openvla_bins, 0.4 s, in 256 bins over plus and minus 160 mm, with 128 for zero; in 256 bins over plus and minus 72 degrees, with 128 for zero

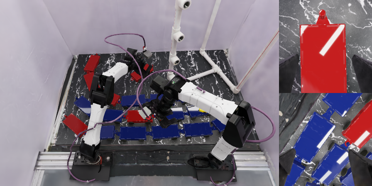R 95 128 827, -37 73 57, -59 -66 46, 91. L 34 -153 1152, 64 -7 76, 60 66 -44, 92. Camera 939, -5 -53 -84

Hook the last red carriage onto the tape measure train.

128 128 128 128 128 128 255 129 128 128 128 128 128 255
